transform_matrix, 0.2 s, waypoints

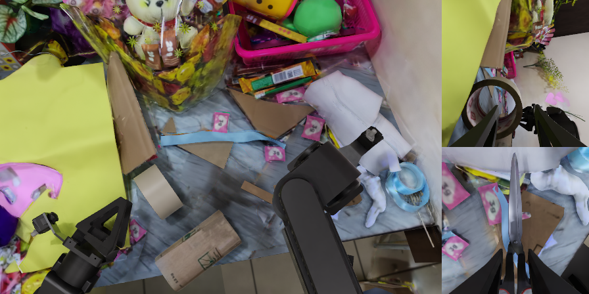R 567 -147 60, 16 -23 -96, -78 -63 2, 30. L 517 197 85, 85 -52 4, -10 -9 99, 42. Camera 420 27 642, 34 1 -94, 1 -100 -1
right matrix: 0.606 -0.779 0.163 0.567 -0.745 -0.627 -0.226 -0.147 0.278 0.016 -0.960 0.060; gripper: 0.030
left matrix: 0.510 -0.102 0.854 0.517 0.851 -0.086 -0.518 0.197 0.126 0.991 0.043 0.085; gripper: 0.042

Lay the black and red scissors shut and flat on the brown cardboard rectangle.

right matrix: 0.582 -0.803 0.130 0.555 -0.774 -0.596 -0.213 -0.148 0.249 0.023 -0.968 0.035; gripper: 0.015
left matrix: 0.510 -0.105 0.854 0.517 0.851 -0.085 -0.518 0.197 0.127 0.991 0.046 0.085
